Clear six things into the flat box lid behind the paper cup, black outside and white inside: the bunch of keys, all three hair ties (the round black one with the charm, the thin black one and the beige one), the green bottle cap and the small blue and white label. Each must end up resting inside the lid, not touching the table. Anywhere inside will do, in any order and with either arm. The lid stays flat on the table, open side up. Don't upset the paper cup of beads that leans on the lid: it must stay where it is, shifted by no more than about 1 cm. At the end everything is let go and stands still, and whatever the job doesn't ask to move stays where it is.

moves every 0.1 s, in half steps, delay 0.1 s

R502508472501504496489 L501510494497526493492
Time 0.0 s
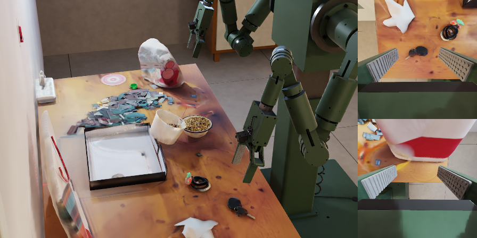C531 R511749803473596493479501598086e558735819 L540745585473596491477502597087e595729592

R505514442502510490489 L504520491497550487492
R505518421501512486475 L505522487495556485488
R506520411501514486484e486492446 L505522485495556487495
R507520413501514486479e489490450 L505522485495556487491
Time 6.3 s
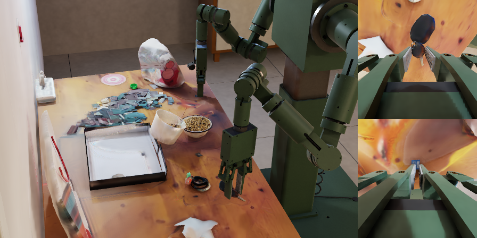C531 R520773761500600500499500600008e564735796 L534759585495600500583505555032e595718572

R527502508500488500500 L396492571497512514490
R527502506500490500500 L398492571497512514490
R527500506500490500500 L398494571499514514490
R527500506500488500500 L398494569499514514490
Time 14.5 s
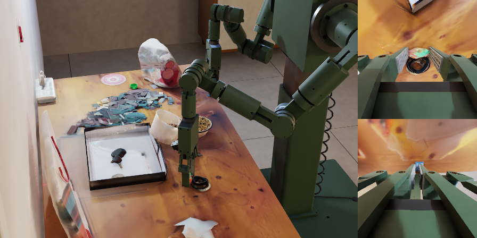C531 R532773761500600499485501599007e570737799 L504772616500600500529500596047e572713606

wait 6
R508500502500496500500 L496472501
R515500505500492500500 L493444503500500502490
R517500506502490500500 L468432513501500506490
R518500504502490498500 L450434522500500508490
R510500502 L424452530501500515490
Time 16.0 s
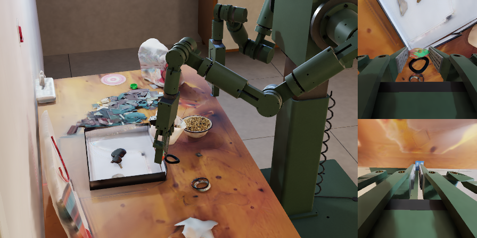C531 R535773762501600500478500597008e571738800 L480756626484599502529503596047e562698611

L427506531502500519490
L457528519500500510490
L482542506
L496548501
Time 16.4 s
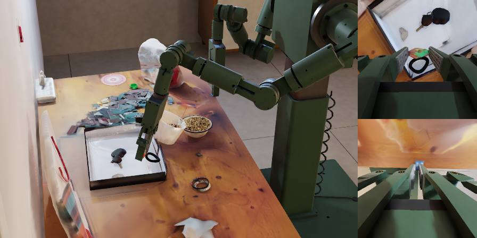C531 R535773762501600500477500597008e571738800 L467759631474596502528505596047e560695615

L500550500
L502530500
L502508500
hold
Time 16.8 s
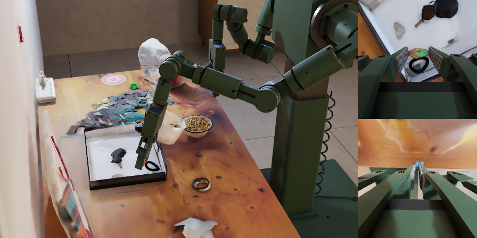C531 R535773762501600500477500597008e571738800 L466767632474596502528505596047e561697615

hold
R502500500 L500500500500500500514
R504500501 L500500500500500500513
R504498501 L500500500500500500511
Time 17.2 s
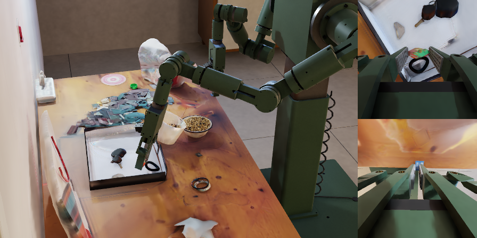C531 R535773762501600500477500597008e571738800 L466767632474597502528506596052e561697615

R502494500
R501496506500502502523 L512470494
R501498513500502502523 L525442491500504498500
R512500511500500500517 L561456477497518493506
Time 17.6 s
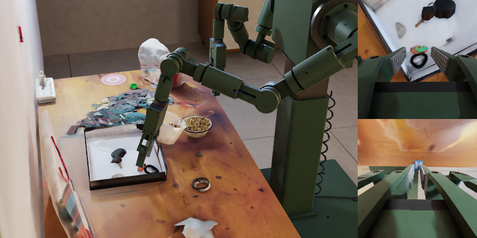C531 R536772763500600500478500598020e572738800 L468762631474597502529505596057e562698614

R521502505500500500505 L592476463494530488506
R514510501 L608500459493534484511
R504516501 L612510457493536484508
R500510502 L614512456494540482509
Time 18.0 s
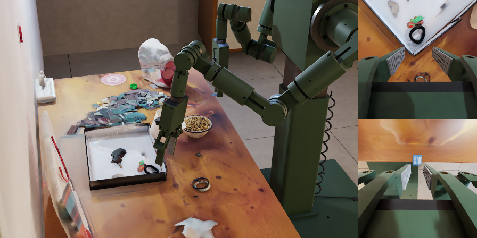C531 R539774764500600500478500598030e574739802 L488758624484599503550505586065e566705606

L615512454494544480505
L595522462493538484506
L576532470495532487500
L541522482497518493500
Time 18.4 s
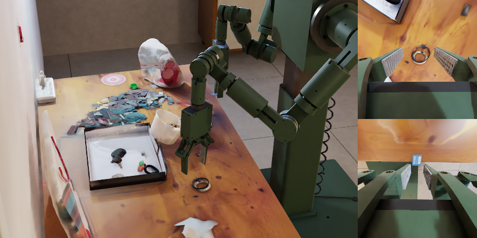C531 R539774764500600500478500598030e575739803 L510762615498600501574501567071e573712598

Re492500506 L510506494
Re492500506
hold
hold
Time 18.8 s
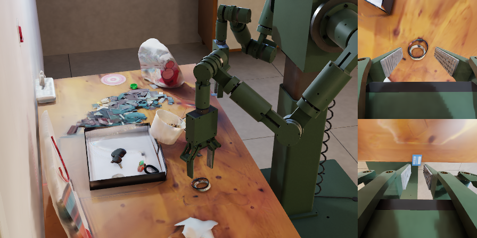C531 R539774764500600500478500598030e574739804 L513763614499600500577500563072e575714596

hold
hold
hold
hold
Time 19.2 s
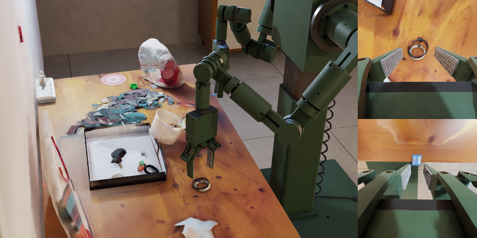C531 R539774764500600500478500598030e574739804 L514763614499600500577500563072e575714596

hold
R497500497500498500494 L500518498500512498500
R493500494498498500494 L500536498498524498500
R497500497498500500484 L503536497498516498500
R500500500500500500489 L502530498500506500500
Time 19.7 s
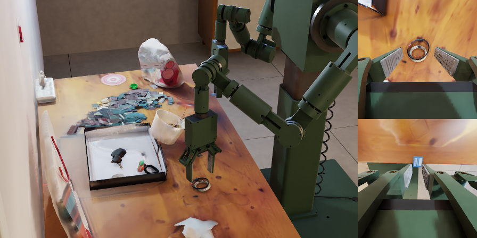C531 R538774764500600499477501597021e573739804 L513768613500600500583500555072e576715595

R500500500500500500494 L500530498
R500500500500500498495 L502530498
R500500500500500498495 L502516500500500498475
R500500500500500500495 L500504500500500498475
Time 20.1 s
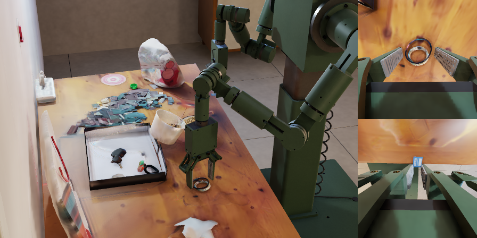C531 R538774764501600500478501597018e573739803 L514774613500600500584500554069e579717594

R500500500500500500505 L498500500500500500482
L500500500500500502490
L500500502500500500490
L500500500500500500490
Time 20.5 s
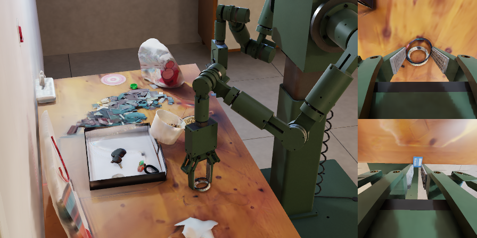C531 R538774764501600500478501597018e573739803 L514774613500600500584500554058e579717594

hold
hold
hold
hold
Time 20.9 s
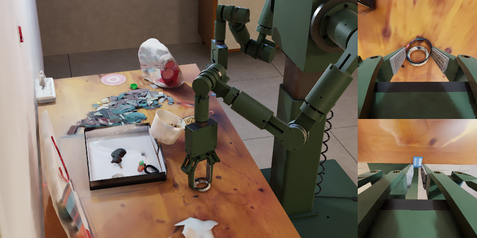C531 R538774764501600500478501597018e572738802 L514774613500600500584500554058e578716594

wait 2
R497472497500502500500 L495468503
R495442495498506500500 L490438506502498502490
R479432475494514501500 L462432524503490507490
R466432462490518500500 L440438540504486509490
R442456440488526499500 L416460555507482514490
